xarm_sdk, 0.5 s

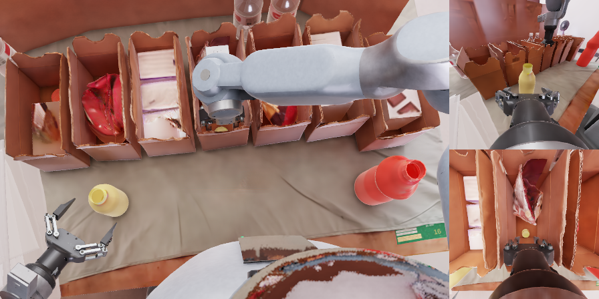R 374 44 89, -3 1 -100, 7 -100 -1, 48. L 197 319 105, 72 -44 -54, -53 -85 0, 103. Camera 111 47 1170, 19 -1 -98, -4 -100 0
right.set_servo_cartesian([374.4, 44.0, 88.9, -179.5, 1.7, 4.0])
right.set_gripper_position(392)
left.set_servo_cartesian([196.7, 318.8, 105.1, -179.9, -57.5, -31.9])
left.set_gripper_position(850)

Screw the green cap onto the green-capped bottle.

right.set_servo_cartesian([374.0, 41.1, 48.4, -179.9, 1.6, 3.8])
right.set_gripper_position(385)
left.set_servo_cartesian([209.9, 306.6, 95.9, -180.2, -57.3, -31.6])
